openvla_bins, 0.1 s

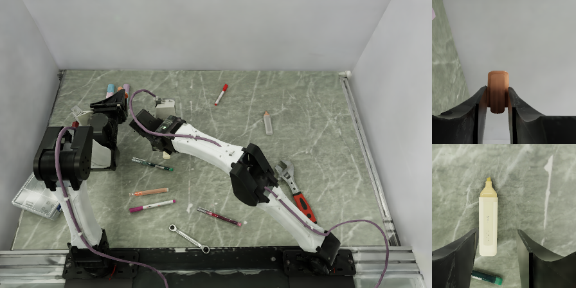R -154 -7 1057, -4 -18 98, 100 -7 3, 45. L -310 -160 1044, -12 -84 52, 2 -53 -85, 23. Camera 950, 3 -52 -85

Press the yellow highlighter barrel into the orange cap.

128 128 128 128 128 128 129 128 128 128 128 128 128 0
